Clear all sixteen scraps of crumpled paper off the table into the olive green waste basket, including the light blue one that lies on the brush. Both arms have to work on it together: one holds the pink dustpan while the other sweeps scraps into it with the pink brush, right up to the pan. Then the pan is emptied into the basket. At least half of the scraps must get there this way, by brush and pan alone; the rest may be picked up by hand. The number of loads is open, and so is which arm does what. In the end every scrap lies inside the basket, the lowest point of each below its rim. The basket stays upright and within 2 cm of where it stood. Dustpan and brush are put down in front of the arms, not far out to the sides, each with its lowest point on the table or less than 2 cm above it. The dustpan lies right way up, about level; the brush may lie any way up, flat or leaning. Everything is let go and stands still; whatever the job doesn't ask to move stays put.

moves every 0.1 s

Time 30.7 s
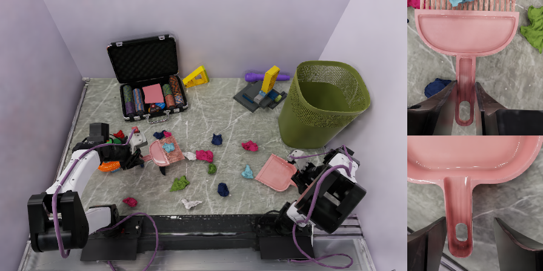C558 R602735335470593522563502578056 L448718355570563534545499411021

R481496509519496524500
R482494509515496519500
R484493509511497514500
R486492508509498509500
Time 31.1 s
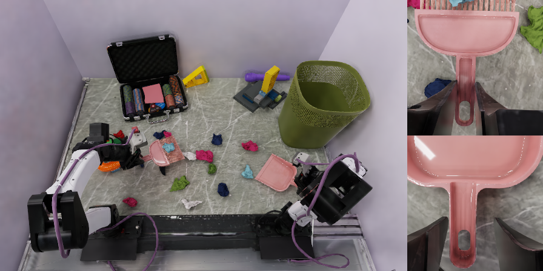C558 R600736335458586529561503580056 L448718355570563534545499411021

R489491507507499507500
R490492506506500506500
R490492505505501506500
R492493505504501505500
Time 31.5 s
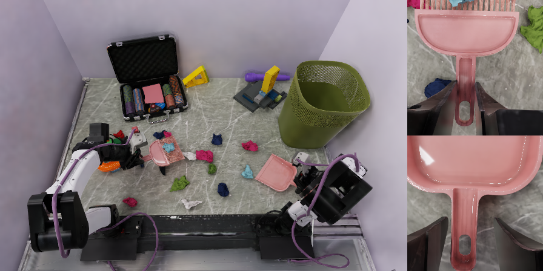C558 R599735336455584531559502581056 L448718355570563534545499411021

R495494504503501504500
R498496503502501502500
R501497502
R503498502
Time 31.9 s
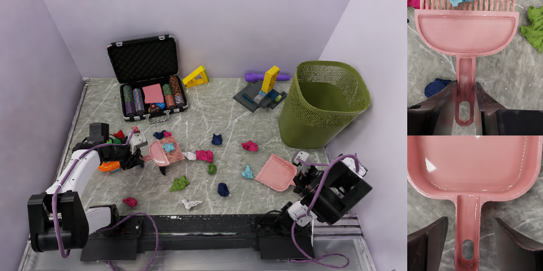C558 R597734337451581534559502580056 L448718355570563534545499411021

R503499502
R503499501
R503499501
R502500501
hold
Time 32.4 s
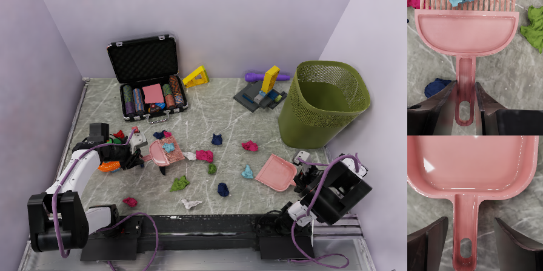C558 R597734337452581534560501580056 L448718355570563534545499411021

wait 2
R499503499500503499500
R497506498500505499500
R497506498500505500460
R496507496499504501460
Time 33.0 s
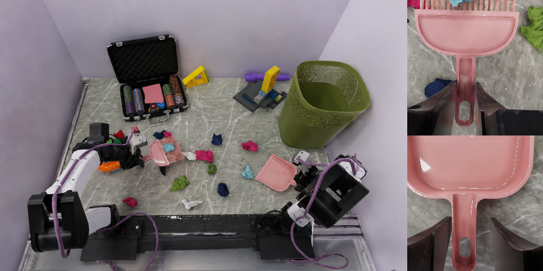C558 R598733338455581536561499579047 L448718355570563534545499411021

R496507497498503502460
R496506497498502502475
R496506497498502502475
R496506497499501502475
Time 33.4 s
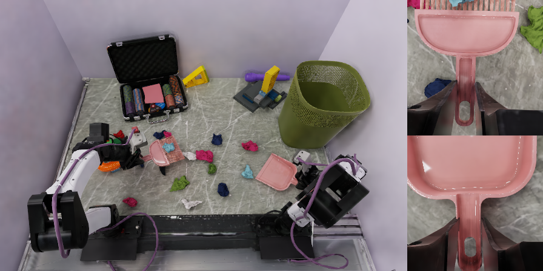C558 R598733338455581537563499578027 L448718355570563534545499411021

R496506497
R496506497
R497492497499500502490
R498479497500500503490
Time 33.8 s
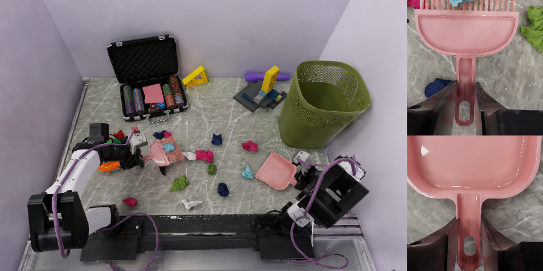C558 R596734337454580537563501578026 L448718355570563534545499411021

R499466497502500505490
R501454500504500505490
R501460502505499503490
R496472502504498503490
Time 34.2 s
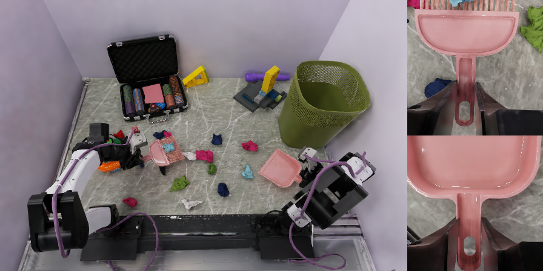C558 R598726337453579539565502576026 L448718355570563534545499411021

R492483501503497503490
R494487502503498503490
R497488504504498501490
R499488504504498501490
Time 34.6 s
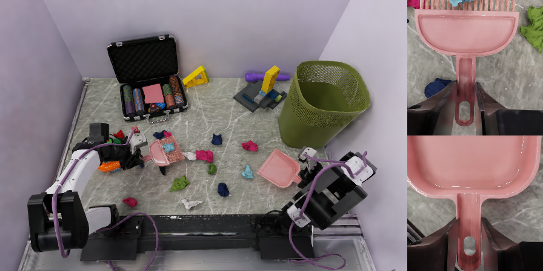C558 R596725336450578538564504577026 L448718355570563534545499411021

R500490504504499500490
R501492504503499500490
R500496502
hold
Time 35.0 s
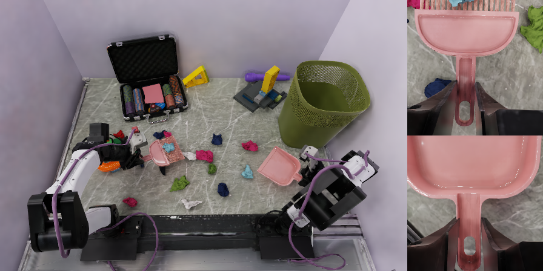C558 R596722337449577540563501578026 L448718355570563534545499411021

hold
hold
hold
R489501509499498499490
R477501518499495498490
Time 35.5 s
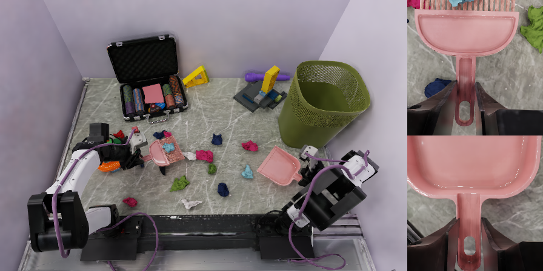C558 R595722338449577539562501579026 L448718355570563534545499411021

R477501518499496498490
R473502521499497499490
R472506521498499500490
R465508525497497500490
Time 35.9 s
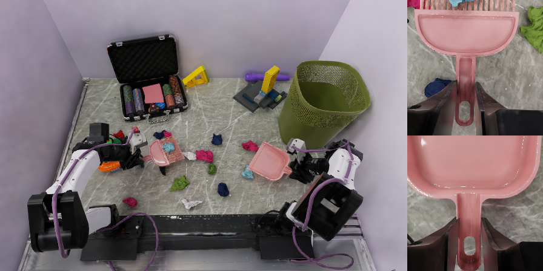C558 R586721344447578533553501585026 L448718355570563534545499411021

R473507520
R476506522499501499490
R475507524499501498490
R468507529499498497490
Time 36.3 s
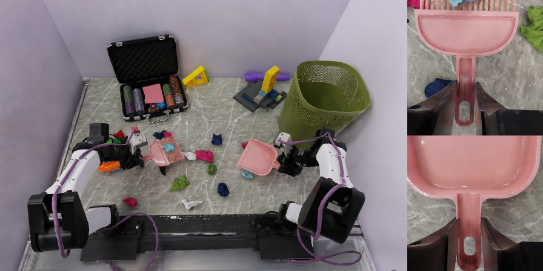C558 R576721350444578528547502588026 L448718355570563534545499411021

R476507524499499497490
R481507527499500496490
R482505532501500495490
R475503539502497494490
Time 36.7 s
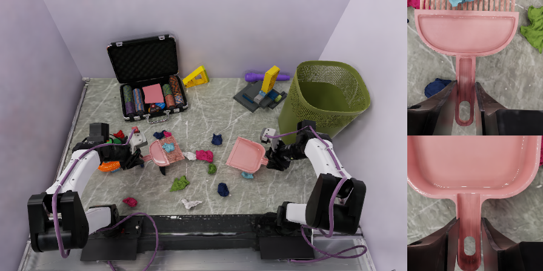C558 R566722354442579521541506591026 L448718355570563534545499411021

R481502534504498494490
R482501536504498495490
R481501537505497495490
R474500542505494495490
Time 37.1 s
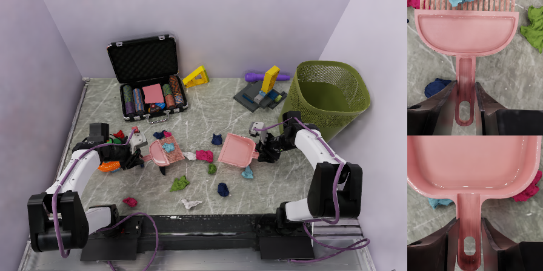C558 R558722362441579516534506594026 L448718355570563534545499411021

R478501535505495495490
R478501535505495496490
R477501536505495496490
R470501541505492496490
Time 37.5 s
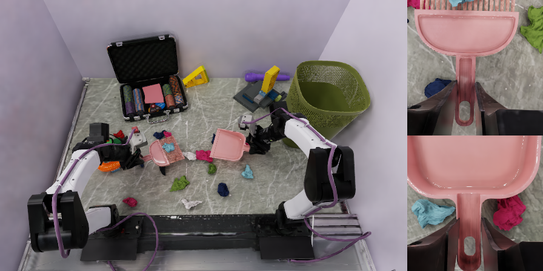C558 R551722368441580512527506596026 L448718355570563534545499411021

R476502533505494496490
R476502532505494496490
R475502532505494496490
R468501538505492495490
